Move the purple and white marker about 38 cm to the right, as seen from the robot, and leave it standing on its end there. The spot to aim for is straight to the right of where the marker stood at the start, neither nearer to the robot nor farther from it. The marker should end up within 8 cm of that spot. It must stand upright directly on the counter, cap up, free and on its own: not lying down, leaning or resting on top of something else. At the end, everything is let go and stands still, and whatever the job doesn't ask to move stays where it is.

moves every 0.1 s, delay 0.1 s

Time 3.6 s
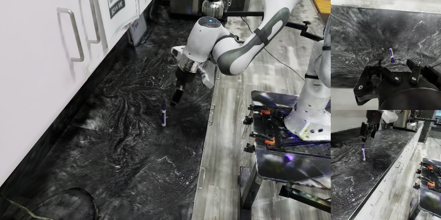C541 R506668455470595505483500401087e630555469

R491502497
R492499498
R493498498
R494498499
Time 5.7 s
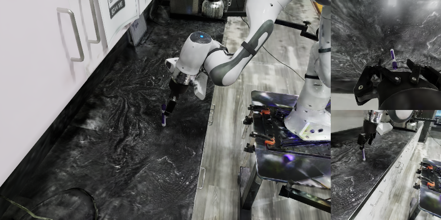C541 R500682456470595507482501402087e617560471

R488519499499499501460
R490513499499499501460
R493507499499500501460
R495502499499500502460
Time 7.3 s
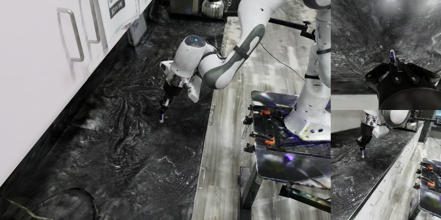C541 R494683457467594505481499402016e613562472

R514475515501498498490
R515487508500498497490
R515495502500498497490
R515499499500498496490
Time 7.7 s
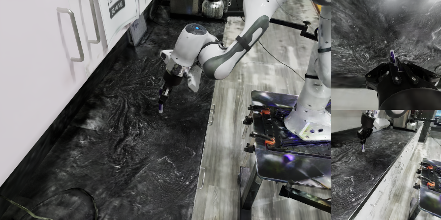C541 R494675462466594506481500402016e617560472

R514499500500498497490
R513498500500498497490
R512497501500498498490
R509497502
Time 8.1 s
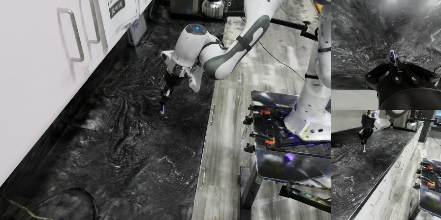C541 R496676461468594506482500402016e618560472

R506497502
R503499501
R500500500
R498501499
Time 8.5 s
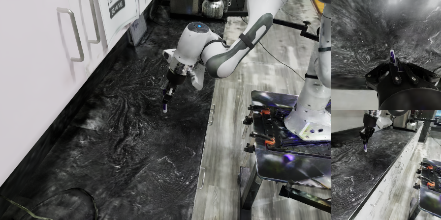C541 R498675462468595506483500401016e620559472

R498501499
R497501499
R497501499
R497501499
R497501499
R497501499
R497501499
R497501499
R497501499
R497501499
R497501499
R498501499
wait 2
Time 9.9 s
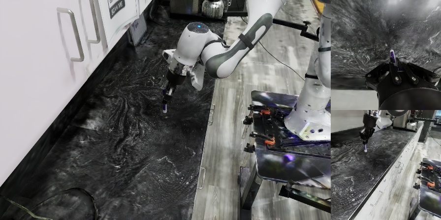C541 R498675462469595506483500401016e620559472

hold
R502499513
R505499525
R508499540
R511499551
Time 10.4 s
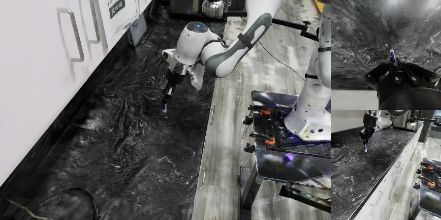C541 R497675464469595506482500402016e619559473

R514499555
R516499554
R518498552
R519496550
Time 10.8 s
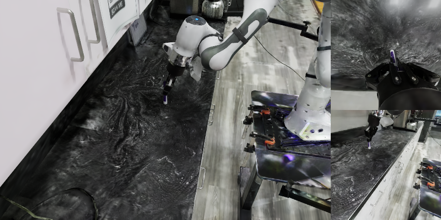C541 R498676479470595505482500402016e620559476

R517495536
R517495536
R518495538
R519496545
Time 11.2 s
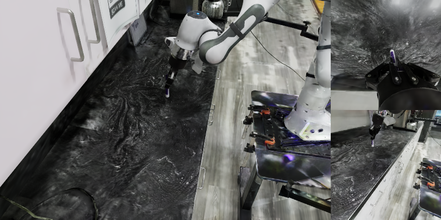C541 R500676491470595505482500402016e621558479

R517496536
R517496538
R517496539
R518496545
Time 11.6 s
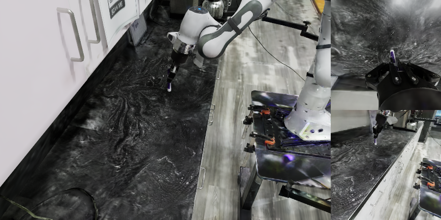C541 R502676501470595505482499402016e622558481

R516496536
R516496538
R515496539
R515496545
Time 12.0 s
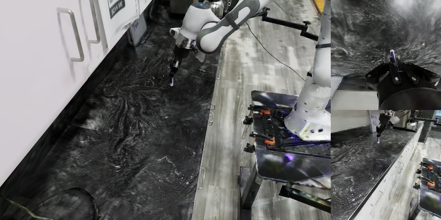C541 R505676512469595505482499402016e623558483

R512496536
R511497539
R510499540
R511501544
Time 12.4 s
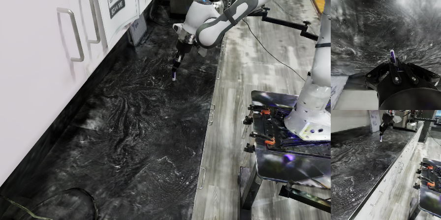C541 R508676523469595505482500402016e624558486

R511506549
R511509551
R509510543
R508513537
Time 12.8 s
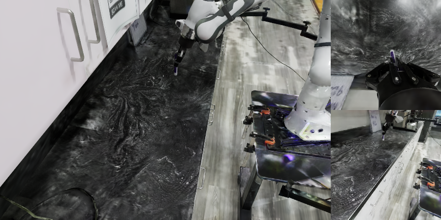C541 R510676535468595506482500402016e624559489

R506515530
R505515525
R503511519
R502511515
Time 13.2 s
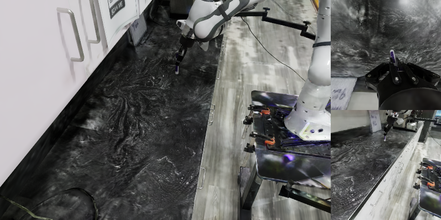C541 R512681545469595506482500402016e621562494

R502511511
R502511510
R502511510
R502509510
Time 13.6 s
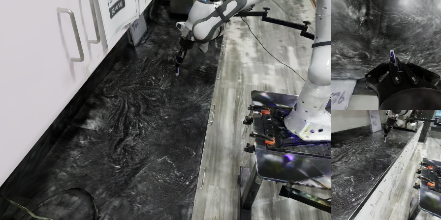C541 R512684546469595505483499402016e620563496

R501508509
R501508509
R501508508
R502506508
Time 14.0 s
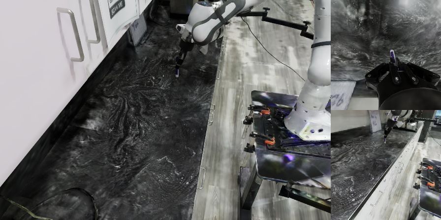C541 R512687547469595505483499402016e618564497

R502503508
R502501508
R502499508
R502499508
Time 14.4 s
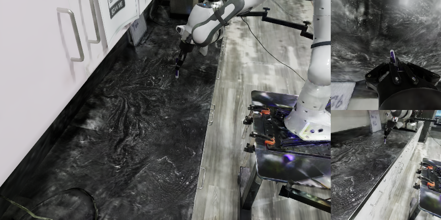C541 R512689547469595505483499402016e618565497

R502499508
R502500507
R502500504
hold
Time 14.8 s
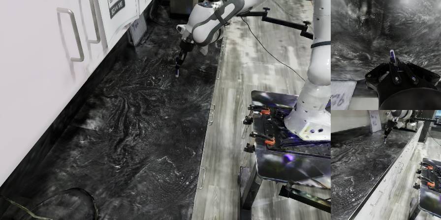C541 R512688548469595505483500401016e618565498

hold
hold
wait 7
R500500499500500500540
R500499499500500500540
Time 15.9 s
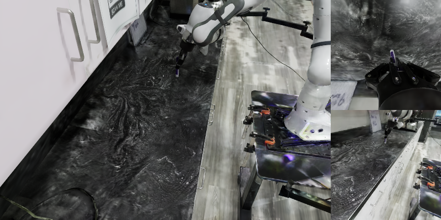C541 R513688549468595506483500401016e618565498

R502491499500500500540
R505484499500500500540
R510467498500500500540
R515452497499500499540
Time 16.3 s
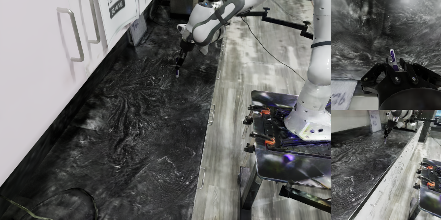C541 R512687549468594506483500402049e619564497

R521438495499500499533
R525430494499500498524
R526434494499499498514
R525443494499499498505
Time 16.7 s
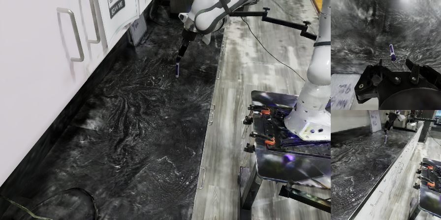C541 R514671549467594506483500402085e625559492

R521464495
R516483497
R513496498
R511502499499500497500
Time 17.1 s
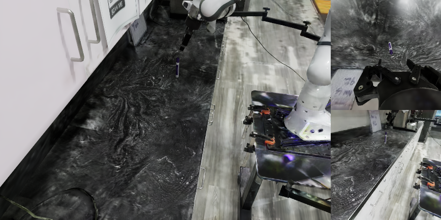C541 R517659548466594506483501401087e632555486

R509502500
R508500501
R507499502
R505498502
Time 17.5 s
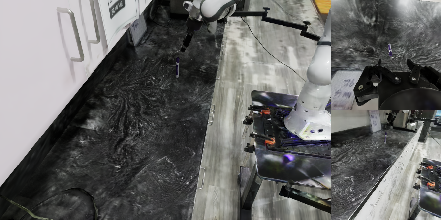C541 R519660547468594505483500401087e633555486

R503497501
R501497500
hold
hold
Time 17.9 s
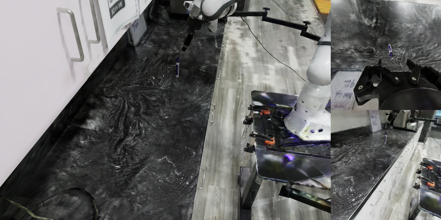C541 R520660548468595505483500401087e633555486

hold
hold
hold
hold
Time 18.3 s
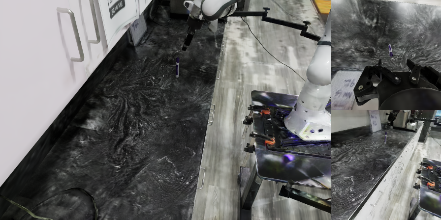C541 R520659548469595506484500401087e633555486

hold
hold
hold
hold
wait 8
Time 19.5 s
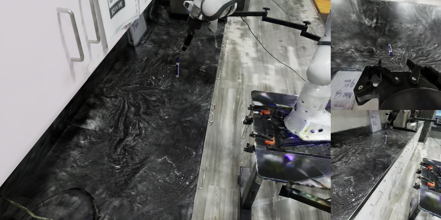C541 R520659548469595506483500401087e633555486

hold
hold
hold
hold
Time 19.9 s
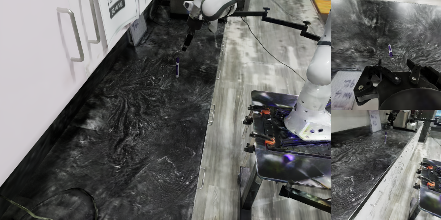C541 R520660548469595505483500401087e633555486

hold
hold
hold
hold
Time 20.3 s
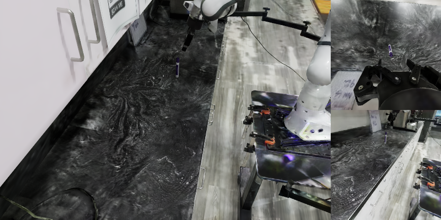C541 R520660548469595505483500401087e633555486

done
